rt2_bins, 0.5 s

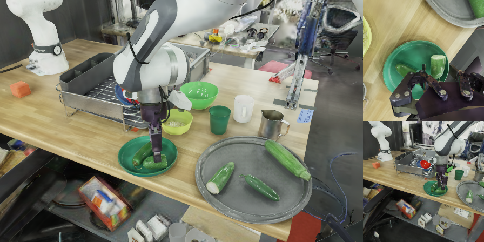R 572 179 46, -27 7 -96, -93 24 27, 64. Camera -47 369 602, 76 -33 -56, -40 -92 0

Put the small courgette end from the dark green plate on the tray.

0 125 129 117 127 127 128 73
